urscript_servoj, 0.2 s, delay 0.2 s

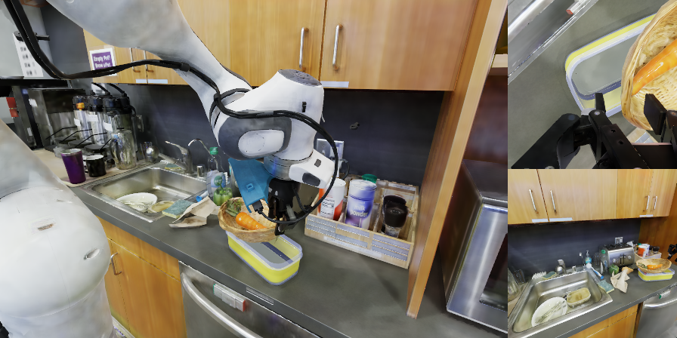R joints -10 -25 -18 -158 16 141 0, 381 -138 167, 25 21 -95, 60 73 32, 44. Camera -80 -370 483, 79 51 -33, 54 -84 1
servoj([-0.1712, -0.4341, -0.3190, -2.7547, 0.2740, 2.4634, 0.0061])
rq_move(127)

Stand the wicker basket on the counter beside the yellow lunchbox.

servoj([-0.0975, -0.3123, -0.3283, -2.7674, 0.3635, 2.5899, -0.0496])
rq_move(125)
